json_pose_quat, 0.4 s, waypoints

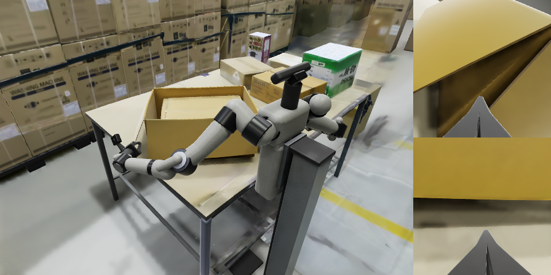R 331 -412 46, 59 77 -24, 80 -60 0, 0. L 547 348 151, 54 -84 -5, -61 -43 66, 0. Camera -473 777 910, 63 -53 -56, -65 -76 0
{"right": {"position": [0.331, -0.412, 0.046], "rotation": [0.275, -0.706, -0.350, -0.551], "gripper": 0.000}, "left": {"position": [0.547, 0.348, 0.151], "rotation": [0.524, 0.718, -0.100, 0.447], "gripper": 0.000}}

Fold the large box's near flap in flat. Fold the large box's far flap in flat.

{"right": {"position": [0.350, -0.381, 0.040], "rotation": [0.290, -0.694, -0.346, -0.561]}, "left": {"position": [0.567, 0.332, 0.148], "rotation": [0.521, 0.709, -0.081, 0.467]}}
